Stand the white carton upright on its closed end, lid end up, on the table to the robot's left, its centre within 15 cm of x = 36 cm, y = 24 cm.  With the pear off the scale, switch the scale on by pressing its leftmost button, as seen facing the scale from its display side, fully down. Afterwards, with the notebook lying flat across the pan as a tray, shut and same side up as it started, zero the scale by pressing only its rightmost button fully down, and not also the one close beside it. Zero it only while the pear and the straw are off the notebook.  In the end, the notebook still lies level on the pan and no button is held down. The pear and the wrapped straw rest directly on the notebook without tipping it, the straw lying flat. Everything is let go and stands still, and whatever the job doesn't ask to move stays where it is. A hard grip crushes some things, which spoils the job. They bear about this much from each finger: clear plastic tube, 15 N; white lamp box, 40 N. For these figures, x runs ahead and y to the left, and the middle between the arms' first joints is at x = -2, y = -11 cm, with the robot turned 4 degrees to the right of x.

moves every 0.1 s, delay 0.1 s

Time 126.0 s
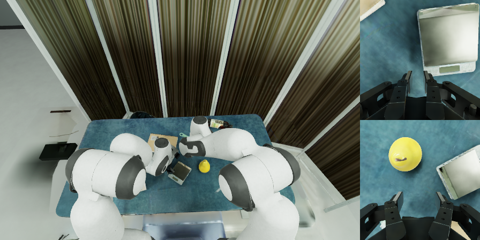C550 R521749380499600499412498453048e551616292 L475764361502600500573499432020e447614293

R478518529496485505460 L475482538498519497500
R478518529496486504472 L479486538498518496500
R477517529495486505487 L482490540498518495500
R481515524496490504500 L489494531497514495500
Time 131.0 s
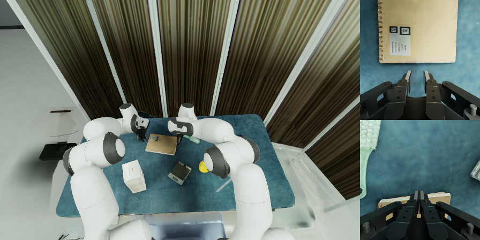C550 R494766410483597482484479404001e547650324 L432766421517598496483499401020e419642323

R501500497
R501500497
R501500498
hold
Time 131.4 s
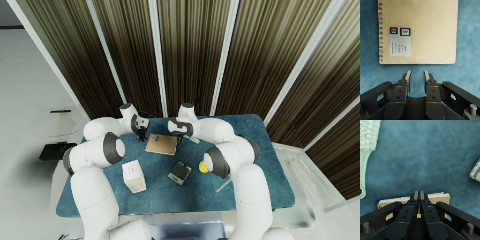C550 R495766410483597482484479404001e547649324 L433766421517598496483499401020e419642323

hold
hold
hold
hold
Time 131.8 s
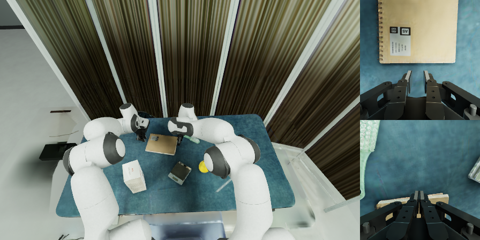C550 R495766409483597482484479404001e547649323 L432766421517598496483499401020e420642323

hold
hold
hold
hold
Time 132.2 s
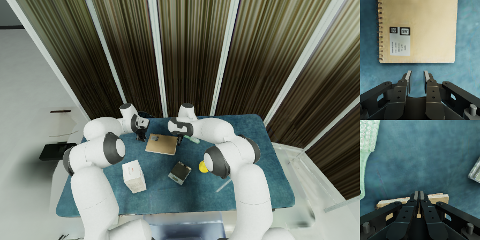C550 R495766409483597482484479404001e547649323 L432766421517598496483499401020e420642323

R500504501 L501505500
R500506500 L501508500
R501507500 L502510500
R501510501 L501512500
R500511501 L501513501
R499511502 L501512503
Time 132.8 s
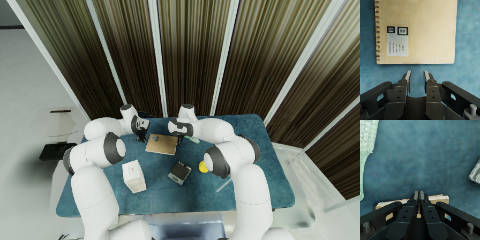C550 R495767409483597482484479404001e547649323 L432767420516599496483499401020e420642323

R498511503 L502513504
R497512504 L503513504
R497511504 L503513505
R497510504 L503512505
